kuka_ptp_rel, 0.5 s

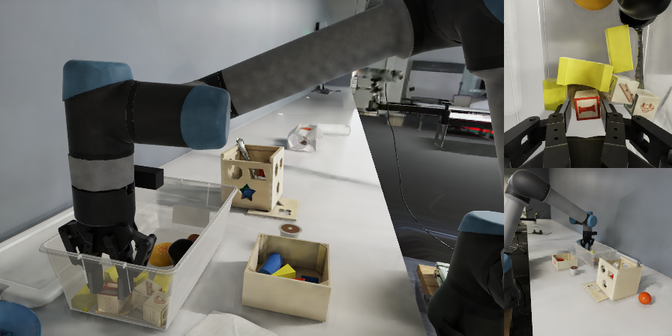R joints -167 -66 91 -116 -90 100, 582 275 52, 0 0 -100, -100 -5 0, 36. Camera 302 620 361, 23 -93 -29, -96 -26 7

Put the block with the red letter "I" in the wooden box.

PTP_REL {A1 0.00, A2 -0.04, A3 0.09, A4 -0.04, A5 0.00, A6 0.00}
GRIP(36.6)
